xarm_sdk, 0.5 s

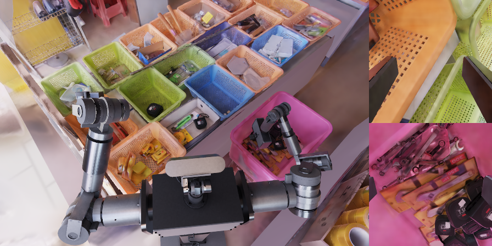R 383 -415 -7, 2 3 -100, 100 2 2, 80. L 618 442 183, 70 3 -72, 72 -7 69, 50. Camera -150 36 1176, 51 -3 -86, -9 -100 -2
right.set_servo_cartesian([382.6, -414.9, -6.8, 178.9, -1.7, 91.0])
right.set_gripper_position(849)
left.set_servo_cartesian([618.1, 442.0, 183.1, 136.1, -4.1, 88.1])
left.set_gripper_position(526)

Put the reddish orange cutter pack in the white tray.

right.set_servo_cartesian([384.8, -414.7, -6.9, 178.9, -1.7, 91.1])
left.set_servo_cartesian([633.1, 471.7, 123.7, 149.2, -12.4, 60.1])
left.set_gripper_position(513)
